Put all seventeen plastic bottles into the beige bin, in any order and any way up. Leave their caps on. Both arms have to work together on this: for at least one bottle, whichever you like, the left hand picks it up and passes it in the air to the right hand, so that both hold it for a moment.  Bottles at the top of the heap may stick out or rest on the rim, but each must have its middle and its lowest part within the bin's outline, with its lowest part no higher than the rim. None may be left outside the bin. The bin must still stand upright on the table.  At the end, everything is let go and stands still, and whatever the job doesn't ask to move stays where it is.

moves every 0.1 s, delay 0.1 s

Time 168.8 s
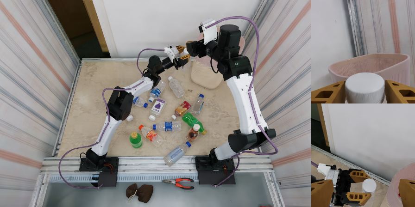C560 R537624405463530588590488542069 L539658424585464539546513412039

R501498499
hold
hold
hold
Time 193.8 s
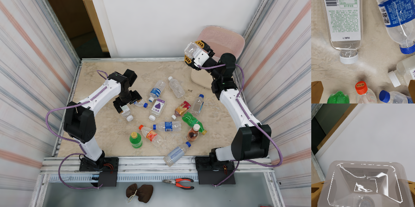C560 R534638406437490577560430540062 L460710366502600506581495558092

L489506483497497505500
L491504485498498505500
L491504485498498505500
L491505485498498505500
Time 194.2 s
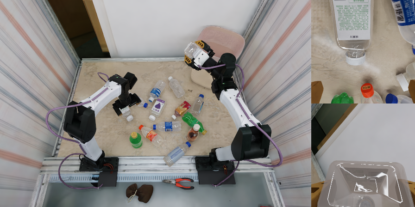C560 R534638406437490577560430540062 L458713364500600503581498559092

L491503485498498504500
L492501487499498504500
L492498488499498504500
L492497488499498504500
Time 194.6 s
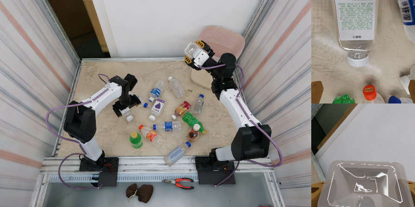C560 R534638406437490577560430540062 L458715363499600502581499559092

L493497488499498504500
L493497487499498504500
L493497489499499503500
L494498491498499502500
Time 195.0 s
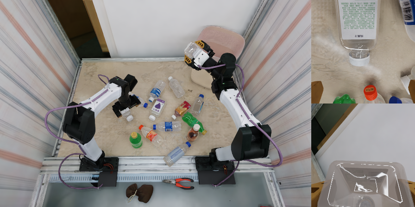C560 R534638406437490577560430540062 L458714362498600504580499560092

L495500493497499502500
L496502493497499502500
L497502494497500502500
L498501496
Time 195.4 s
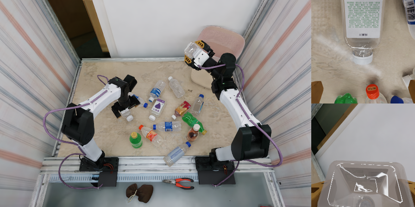C560 R534638406437490577560430540062 L457714361496600503580501561092

L499501498
hold
hold
hold
